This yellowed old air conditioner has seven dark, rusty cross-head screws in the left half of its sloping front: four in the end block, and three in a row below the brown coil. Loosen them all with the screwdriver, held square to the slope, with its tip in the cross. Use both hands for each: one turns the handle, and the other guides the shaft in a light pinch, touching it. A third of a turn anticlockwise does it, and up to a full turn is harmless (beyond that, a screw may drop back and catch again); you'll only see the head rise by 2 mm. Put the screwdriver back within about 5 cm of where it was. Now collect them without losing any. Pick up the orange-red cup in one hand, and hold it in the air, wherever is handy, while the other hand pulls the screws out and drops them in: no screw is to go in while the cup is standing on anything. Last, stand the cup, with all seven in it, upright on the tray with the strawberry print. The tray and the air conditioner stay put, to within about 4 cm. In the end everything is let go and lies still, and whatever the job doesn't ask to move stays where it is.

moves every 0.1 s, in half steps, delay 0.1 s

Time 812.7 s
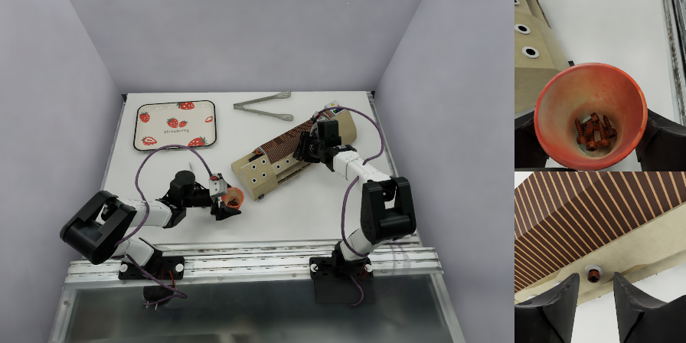C560 R544712393468570564594533510033 L492714346596523513514499401065

R495502497500500500488
R495504497500500500492
R495504496500498500495
R495504496
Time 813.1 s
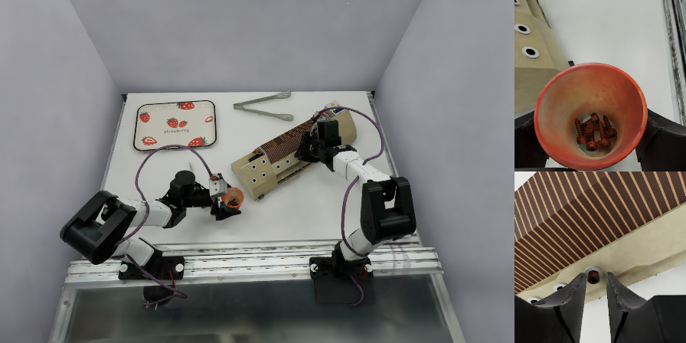C560 R544712393469570564594533509020 L492714346596523513514499401065

R495502496
R495500497
R496500498500498500480
R498500499500500500480
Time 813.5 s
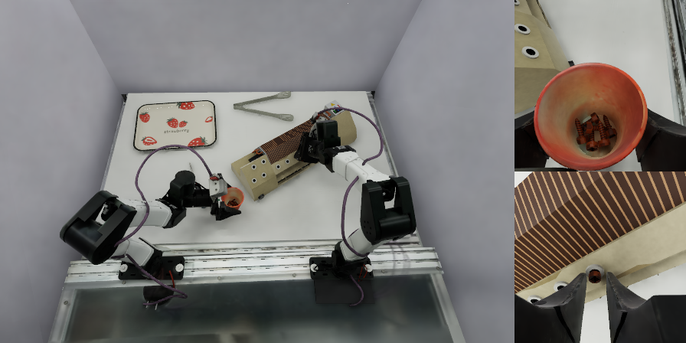C560 R543713393469570564594533510016 L492714346596523513514499401065

R500500500500500500489
R500500500500500500490
R500500500500500500490
R500500500500500500490
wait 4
R502502490496500498490
R505504480492498498490
R511496467490498498490
R516488457486498498490
R518476460490498498490
R519464463494500499490
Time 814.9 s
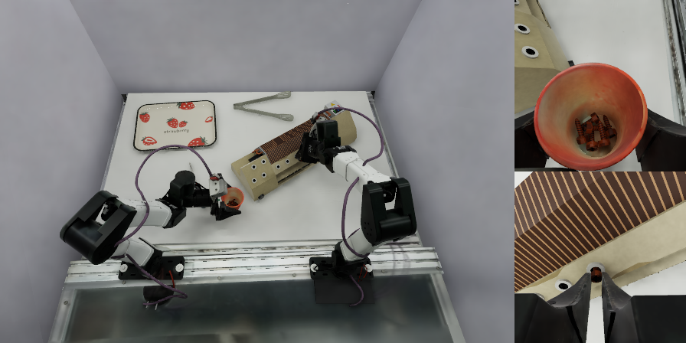C560 R543712393469570564594533510011 L492714346596523513514499401065

R514468474497498501490
R510470483499498502490
R502474486498504508490
R496476480494510513490
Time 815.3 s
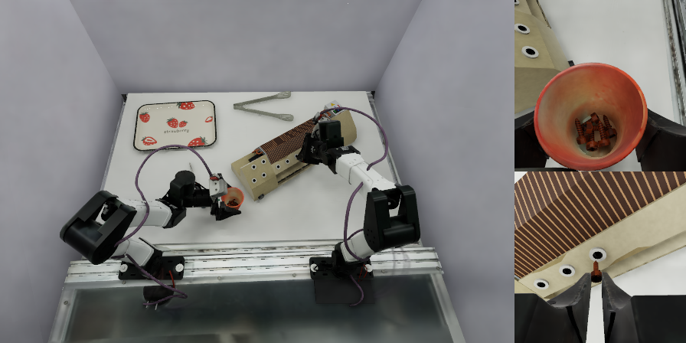C560 R544709389469571563594533509011 L492714346596523513514499401065

R468464459488516530490
R443456436482522544490
R407444411481518555490
R380432396482510562490
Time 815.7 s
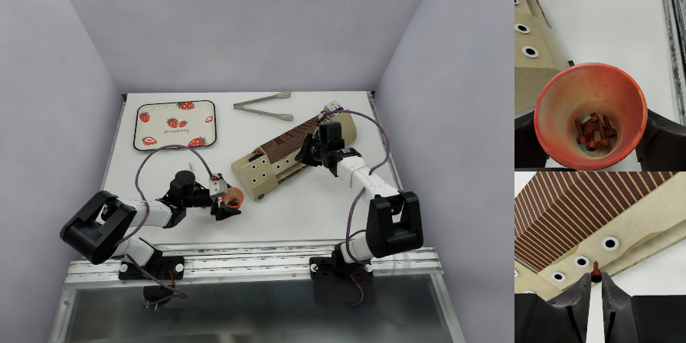C560 R540706385466569563590544501011 L492714346596523513514499401065

R363426395485498566490
R360422402489492567490
R354422411491482566490
R350418415494476566490
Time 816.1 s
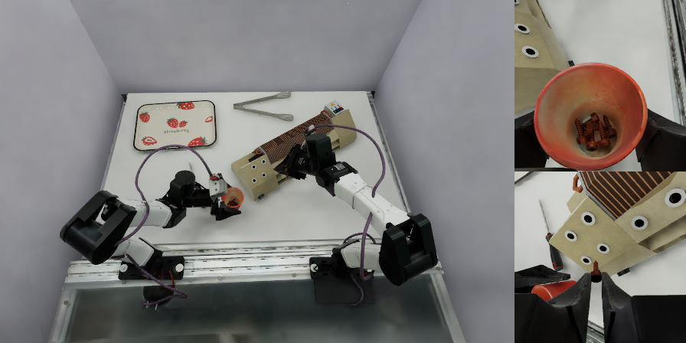C560 R519698368445561557574567500011 L492714346596523513514499401065

R348420419497468563490
R352422420502464558490
R379458429501466540490
R408496438498470523490
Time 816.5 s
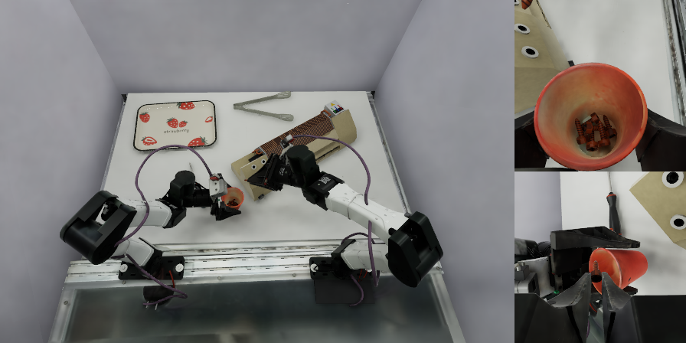C560 R499691356425547546556582508011 L492714346596523513514499401065

R454528457494480504490
R485544471493488492490
R498526486496494494490
R502512492
